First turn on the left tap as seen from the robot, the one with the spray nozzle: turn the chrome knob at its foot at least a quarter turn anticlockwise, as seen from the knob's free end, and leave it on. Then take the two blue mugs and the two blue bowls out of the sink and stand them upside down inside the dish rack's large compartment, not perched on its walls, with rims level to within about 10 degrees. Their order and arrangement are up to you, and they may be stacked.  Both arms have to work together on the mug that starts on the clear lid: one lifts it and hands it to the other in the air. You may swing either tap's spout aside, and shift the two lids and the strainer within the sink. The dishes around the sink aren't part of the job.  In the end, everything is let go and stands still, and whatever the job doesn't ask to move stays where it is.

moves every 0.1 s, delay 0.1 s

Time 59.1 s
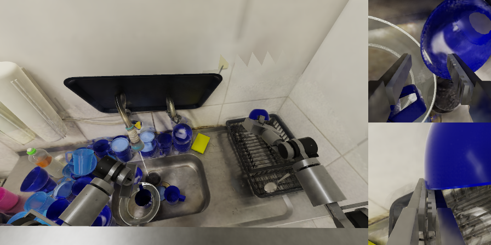C549 R585657396494541591594533491002e612629267 L428710330480594527509474596033e408631257 E500548

hold
hold
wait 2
R500505501 L498505501
R500511501 L497510502501501499500
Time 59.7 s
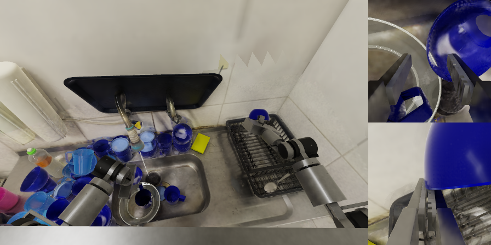C549 R585658396494541591594533491002e612629267 L427711329480595525509476597033e408631257 E500548

R500512500 L497512503
R499511500 L496512504
R499512500 L496512504501500499500
R499512501 L496512504
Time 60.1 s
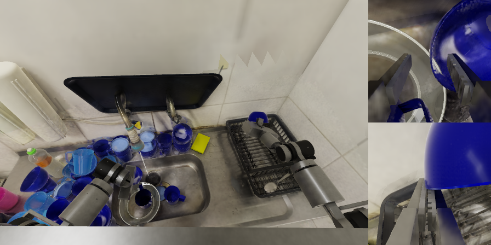C549 R586663396494541591594532491002e612629267 L426716330481595526509476597033e407631258 E500548

R499512501 L496512503501500499500
R499511500 L496511503
R499511500 L498506502501500500468
R499512501 L500501501501500500468
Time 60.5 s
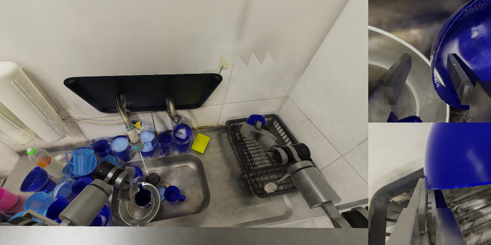C549 R586668396494541591594532491002e611629267 L424721331482595527509474596023e406631259 E500548

R499512501 L500500500500500500487
R499511500
R499511500
R499512500
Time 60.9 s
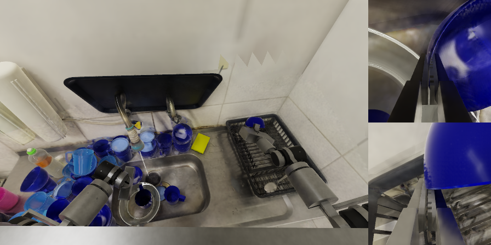C549 R586674396494541591594532491002e609629268 L424721332482594528509473596002e406631259 E500548

R499512501 L500498500
R499511501 L500496500
R499511501500499500499 L500495500
R499512500 L500495500
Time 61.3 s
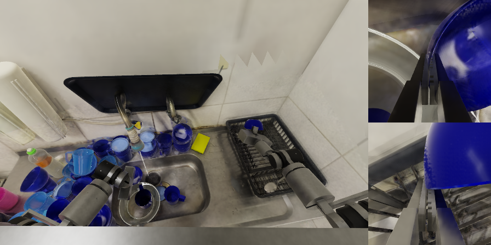C549 R585679396494541591594532492002e608628270 L424721332482594528509474596002e406631259 E500548

R499508501 L500496500
R499505501 L500496500
R499502501500500501514 L500495500
R500500500500500501512 L500495500
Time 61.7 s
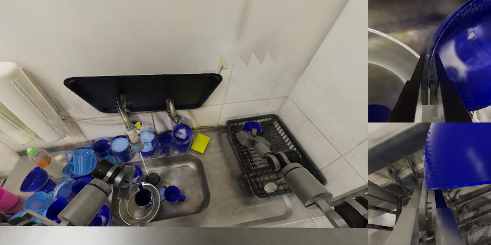C549 R585683397493541591594532492006e608627271 L424719332482594527509474596002e405632258 E500548

L500495500
L500496500
R500498495 L499496500
R501495490 L500495500
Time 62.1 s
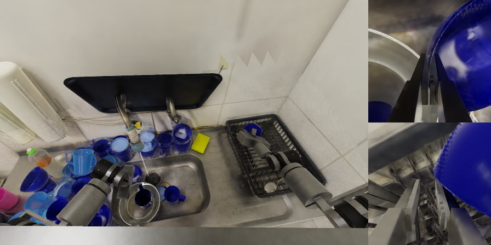C549 R584682396493541591594533492014e608628271 L424717332482594527509474596002e405632258 E500548

R502495487 L500495500
R502496487 L500495500
R502496488 L500496500
R502495488 L500496500
